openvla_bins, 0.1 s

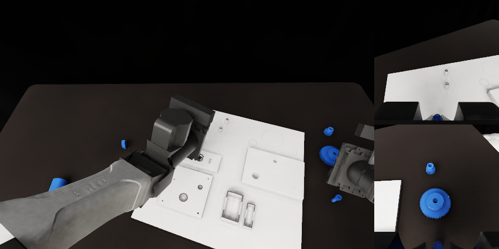R 379 135 557, 27 -11 96, 93 30 -23, 36. L 34 40 598, 49 -35 80, 84 42 -33, 11. Camera 559, -1 -59 -80

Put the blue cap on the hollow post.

128 128 128 128 128 128 122 128 128 128 128 128 128 0
